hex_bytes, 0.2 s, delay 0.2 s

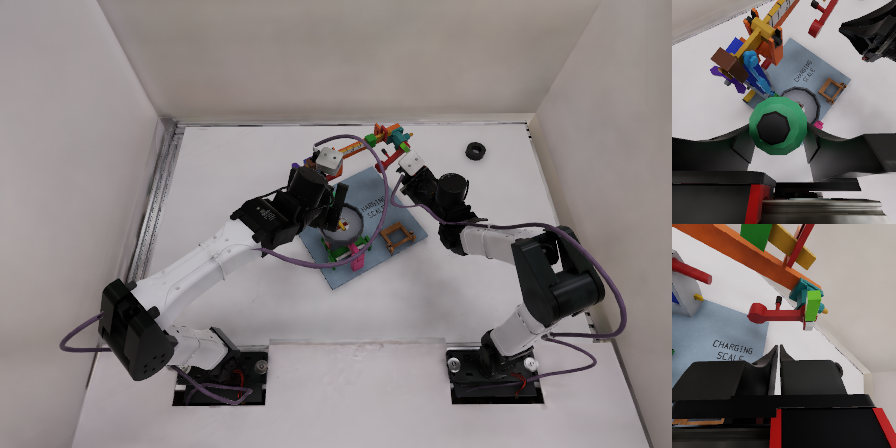R 167 799 607, -50 18 85, 72 -45 52, 2. L -41 731 469, 29 61 74, 93 2 -38, 68. Camera 950, -1 87 50, 100 1 0

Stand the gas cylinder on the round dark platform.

800800800800800800FC37A28528727EA80380AB62
